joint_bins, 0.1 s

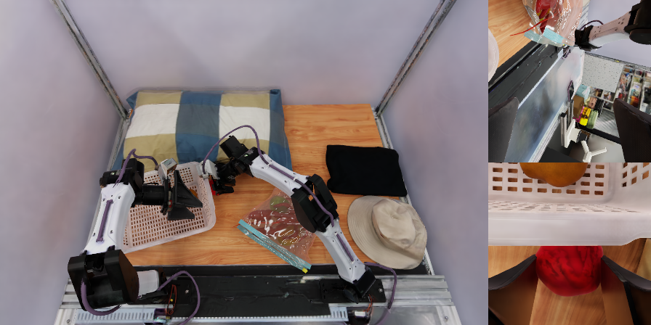R joints 43 140 117 -37 -41 -55, 357 142 45, -16 74 -66, 95 28 9, 58. L joints 9 79 63 -77 67 6, 201 180 223, 11 -92 -38, 3 -38 92, 91. Camera -87 32 985, 50 0 -87, -1 -100 -1

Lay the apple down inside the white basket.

128 118 118 128 129 128 149 128 128 128 128 128 128 251
